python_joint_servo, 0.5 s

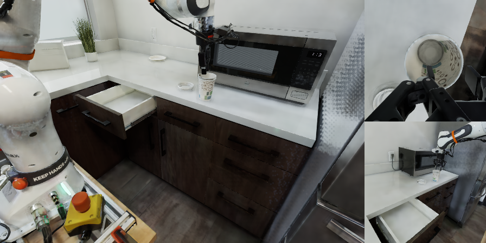R joints 1 22 -8 -94 -3 120 -115, 674 -84 151, 4 -10 -99, -94 -34 0, 46. Camera -44 -509 405, 66 51 -55, 62 -78 2
arm.servo_j([0.024, 0.385, -0.136, -1.641, -0.052, 2.088, -2.000])
arm.gripper.move(0.046)

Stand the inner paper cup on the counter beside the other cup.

arm.servo_j([-0.045, 0.492, -0.104, -1.469, 0.062, 1.975, -2.077])
arm.gripper.move(0.048)
